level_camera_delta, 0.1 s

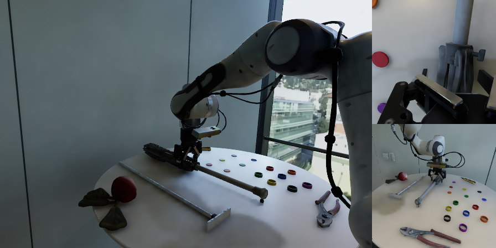R 20 325 841, 0 100 0, -70 -1 -71, 87. Camera 347, 1 16 99, 100 -4 0

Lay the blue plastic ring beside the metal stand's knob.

R499485500500500500501
